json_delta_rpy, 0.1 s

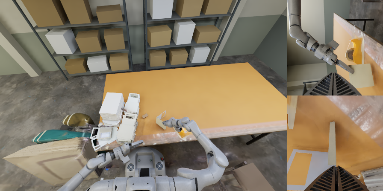R 574 -223 136, 44 45 -78, -72 69 0, 1. L 334 6 279, 44 -89 -14, -3 14 -99, 0. Camera -42 -29 1333, 64 0 -77, -3 -100 -3

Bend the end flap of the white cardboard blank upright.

{"right": {"grip": 0.00}}
